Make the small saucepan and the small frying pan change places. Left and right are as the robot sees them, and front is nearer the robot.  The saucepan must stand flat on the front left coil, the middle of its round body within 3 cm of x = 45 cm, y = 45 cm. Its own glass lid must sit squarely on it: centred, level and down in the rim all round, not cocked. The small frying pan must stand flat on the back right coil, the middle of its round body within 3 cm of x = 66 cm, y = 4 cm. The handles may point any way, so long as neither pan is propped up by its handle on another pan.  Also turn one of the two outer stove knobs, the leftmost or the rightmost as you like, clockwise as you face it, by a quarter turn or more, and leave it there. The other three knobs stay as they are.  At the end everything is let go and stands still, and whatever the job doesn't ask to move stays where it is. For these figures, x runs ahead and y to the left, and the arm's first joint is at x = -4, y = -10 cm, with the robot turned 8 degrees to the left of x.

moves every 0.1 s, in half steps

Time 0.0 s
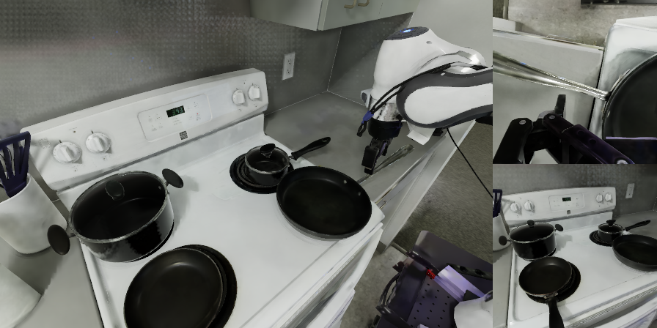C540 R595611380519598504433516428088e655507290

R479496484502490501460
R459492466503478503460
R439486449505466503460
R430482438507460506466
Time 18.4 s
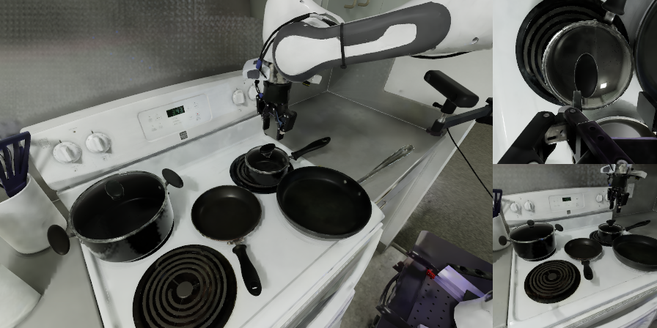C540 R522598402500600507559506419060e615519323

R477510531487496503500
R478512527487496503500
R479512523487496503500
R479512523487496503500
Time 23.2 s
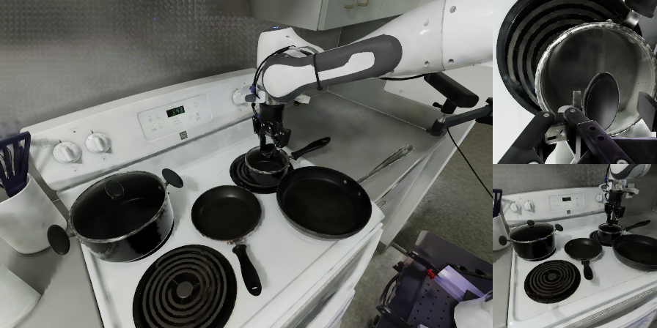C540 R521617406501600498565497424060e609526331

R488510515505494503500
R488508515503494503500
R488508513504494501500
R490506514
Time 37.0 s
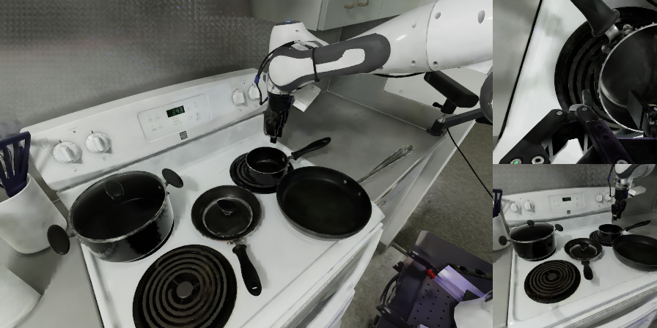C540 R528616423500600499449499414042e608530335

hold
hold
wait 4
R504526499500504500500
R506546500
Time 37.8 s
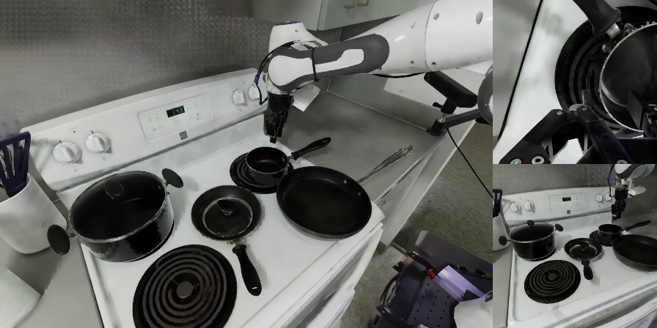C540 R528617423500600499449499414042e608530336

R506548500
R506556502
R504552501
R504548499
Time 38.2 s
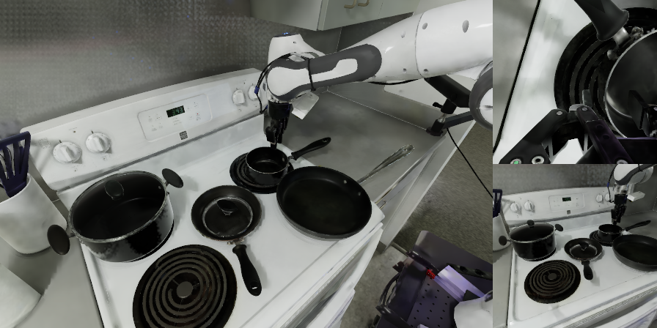C540 R529624423501600498449499414042e607532337

R504542499503504503500
R502532499
R502526499
R501524498
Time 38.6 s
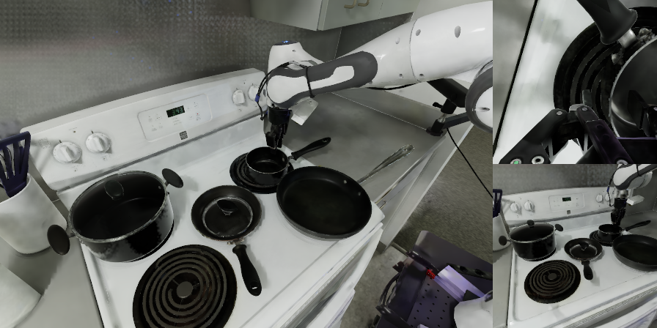C540 R529628423501600498448499414042e606533338

R501524498
R501526498
R501526498
R501520498
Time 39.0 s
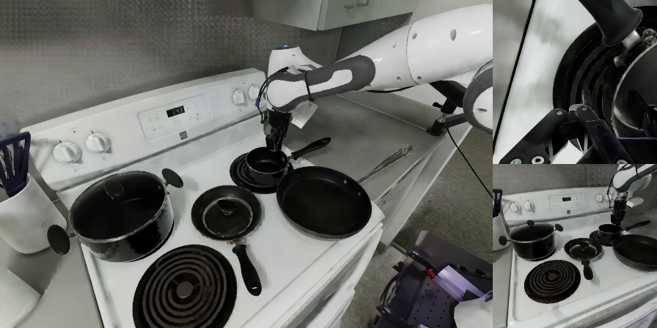C540 R529631423501600498448499415042e606533338

R501514498
R501508498
R501506498
R501504496
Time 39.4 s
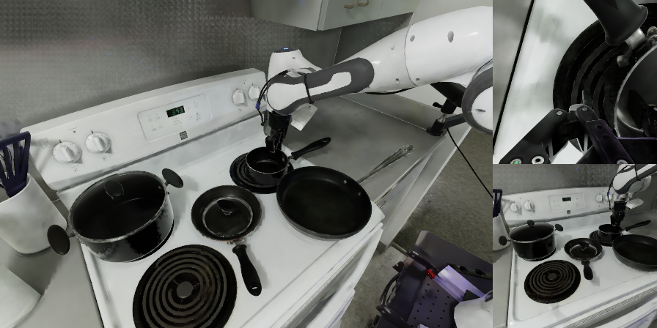C540 R529633424500600499448499415042e606533338

R502500494
R502496492
R502494492
R502492494
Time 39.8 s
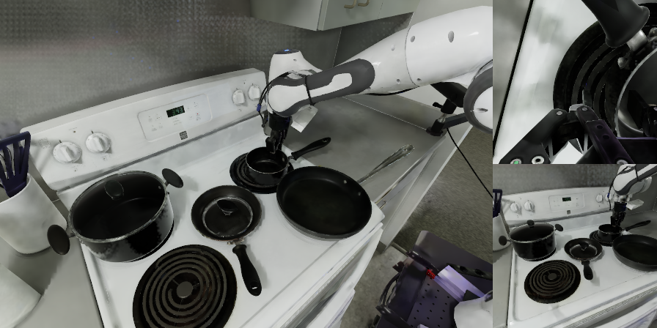C540 R529633424500600499447499415042e606533338

R500494494
R499498496
hold
hold
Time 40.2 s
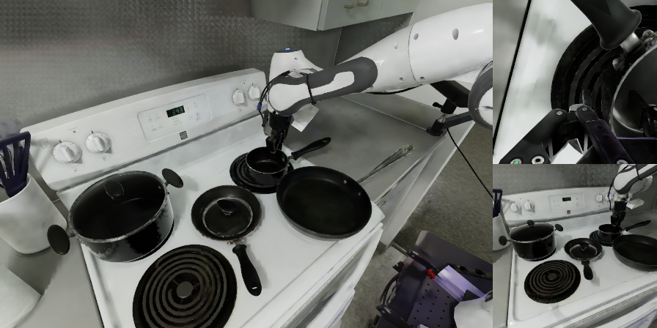C540 R529632423499600499447499415042e606532337

R501502502
R499502504
R499500504
R499500504
R499500504
R499500504
R499500504
R499500504
R499500504
R499500504
R499500504
R499500504
R499500504500500500460
R499500504500500500460
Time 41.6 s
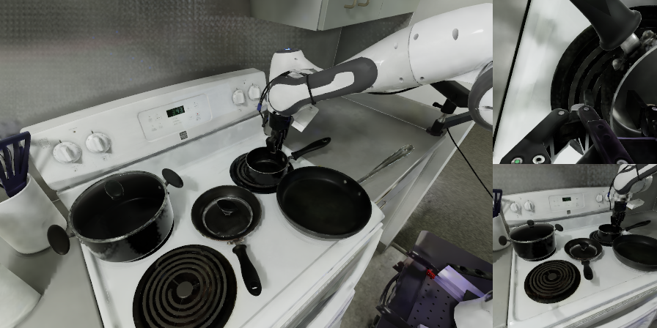C540 R529632423499600499447499415034e606532337

R499502504500500500461
R499502504500500500471
R499502502500500500480
R499502502500500500490
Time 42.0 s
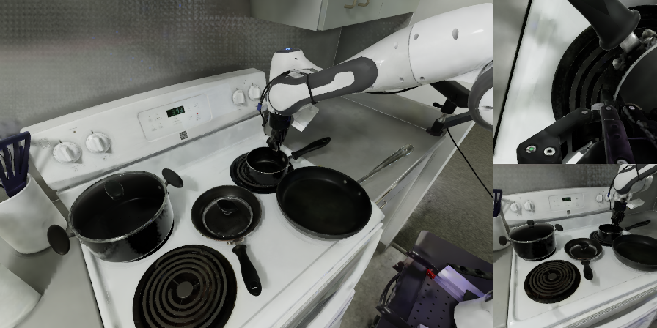C540 R529632423499600499447499415005e606532337

R499502502500500500495
R499502502500500500495
R499502502500500500495
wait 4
R499468502
R498436501500502500495
R496390499498506499495
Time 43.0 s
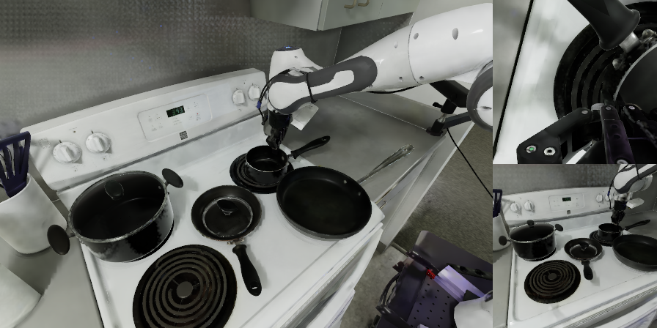C540 R529630424499600500447499415005e607532337

R495350495499508498495
R491356464499512498495
R486378436501516498495
R483408415499518498495
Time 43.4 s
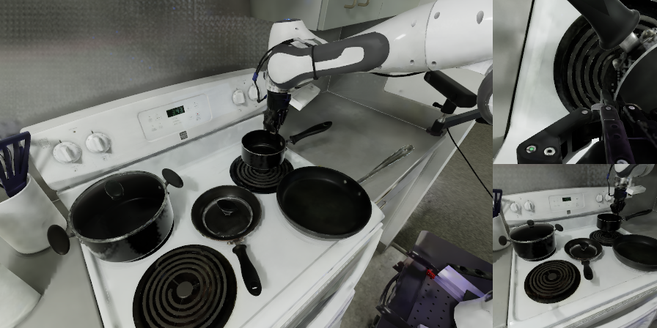C540 R525614422498600499441498419005e608530335

R482440396499518496495
R485464386499518496495
R490478381499520496495
R502482405501516496495
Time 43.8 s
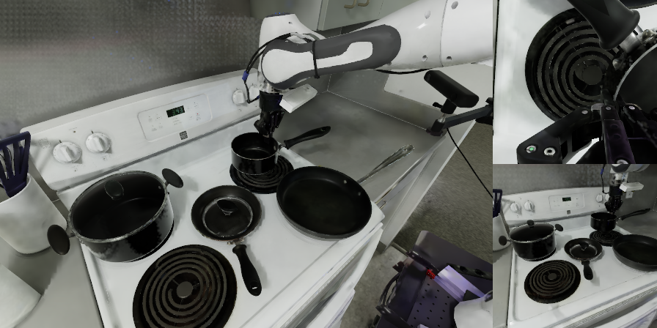C540 R519610409499600498434498425005e608526330

R504480408501516498495
R502478405502516501495
R499478396502518501495
R503478412504514501495
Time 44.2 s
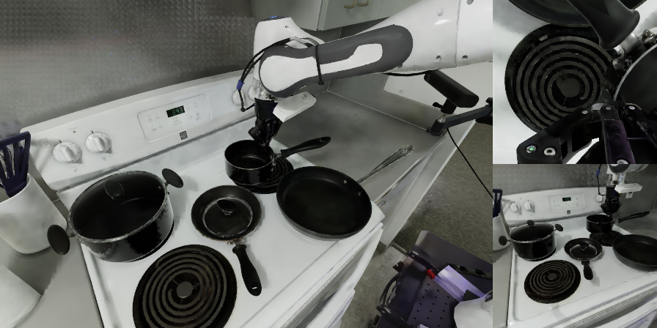C540 R516610398500600498429498430005e609523325

R500478407504514501495
R500478405504516501495
R496480398502520501495
R502480416502516501495
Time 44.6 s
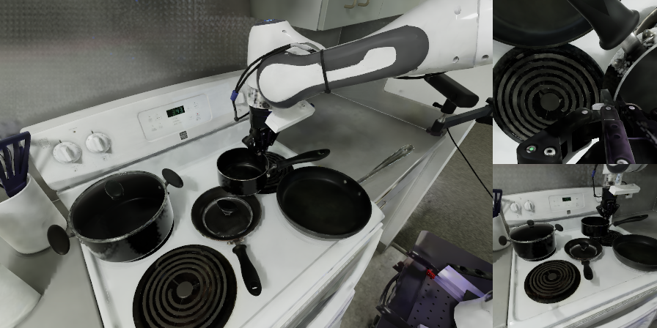C540 R512610386500600498423498436005e610521321

R500480413504516501495
R498480413504516501495
R493480401504518501495
R499480417504514501495
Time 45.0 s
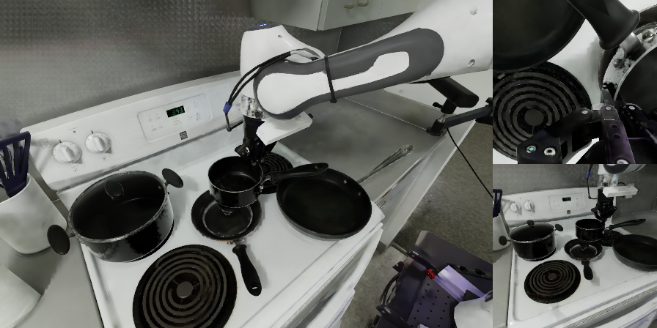C540 R508610375500600498418499442005e611519317

R498480415504516501495
R496480414504518501495
R492480407504520501495
R498480423504514501495
